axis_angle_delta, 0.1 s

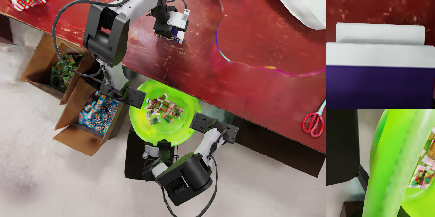R -157 -39 -97, 40 17 -90, 86 28 43, 15. L 328 112 71, -2 -34 -94, -100 -7 5, 60. Camera -13 -4 865, 2 3 -100, 36 -93 -2

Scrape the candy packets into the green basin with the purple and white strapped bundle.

right position: -3.2 -1.7 -0.5; rotation: -0.80 -0.58 0.17 2.9; gripper: 0.0
left position: -1.6 3.2 1.1; rotation: -0.10 -0.93 0.36 2.3; gripper: 5.0
